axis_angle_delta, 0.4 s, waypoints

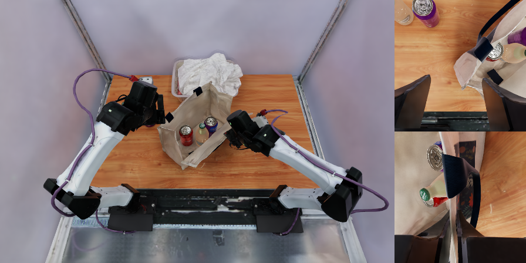R 247 -94 205, 66 14 -74, -56 -57 -60, 5. L 266 196 303, 70 -2 -71, 2 -100 5, 70. Camera -184 13 970, 50 2 -87, 1 -100 -2

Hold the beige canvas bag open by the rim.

right position: 0.0 0.0 0.0; gripper: 0.0
left position: -10.5 -8.3 1.0; rotation: 0.33 -0.27 -0.90 23.7; gripper: 5.9
